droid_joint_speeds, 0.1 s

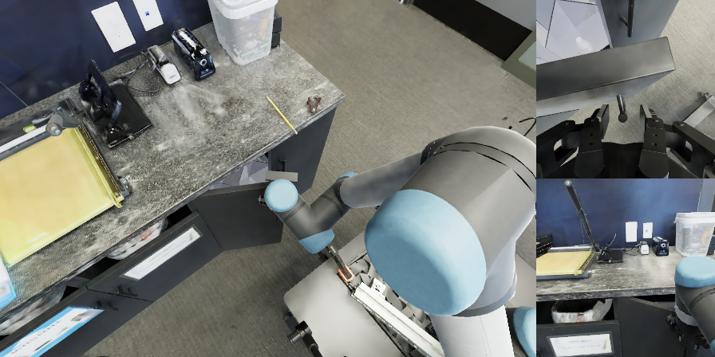R joints -172 -46 115 -171 -103 45, 568 160 269, 24 -19 -95, -62 -78 0, 35. Camera 298 384 1147, 37 -25 -89, -56 -83 0

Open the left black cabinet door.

[-0.01, -0.12, 0.02, 0.07, 0.01, -0.06, 0.60]
